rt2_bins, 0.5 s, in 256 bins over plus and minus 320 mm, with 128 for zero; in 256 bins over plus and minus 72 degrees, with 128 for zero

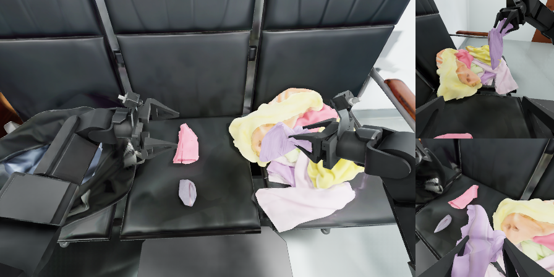R 448 -190 325, 59 57 -58, 63 -77 -12, 40. L 483 112 299, 4 -98 -18, -100 -6 7, 98. Base. Camera 219 24 695, 51 0 -86, 0 -100 0

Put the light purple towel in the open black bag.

0 142 179 129 121 119 176 255 138 126 132 119 120 123 0 128 128 128
